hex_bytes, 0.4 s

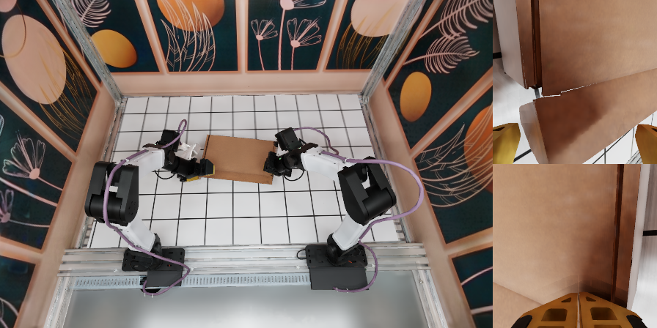R 81 903 480, -47 86 21, 86 50 -11, 0. L -156 901 457, 64 76 8, 77 -64 -7, 79. Camera 965, 0 87 49, 100 0 0

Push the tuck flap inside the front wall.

800800800800800800FFF8037FD80A800800800232
